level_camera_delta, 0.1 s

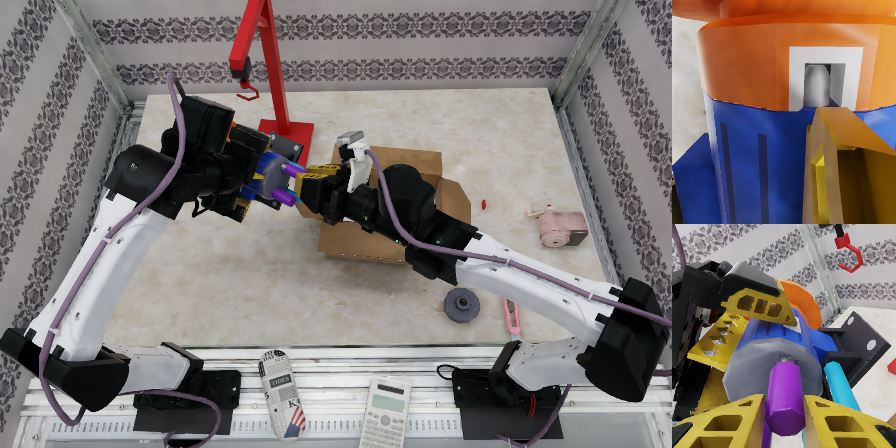R -58 613 431, -83 9 55, 53 46 71, 18. L -146 636 454, 31 77 56, 36 -64 68, 86. Camera 956, -2 87 49, 100 2 0

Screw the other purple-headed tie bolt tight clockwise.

R501499498499499500482 L499500501500500500460
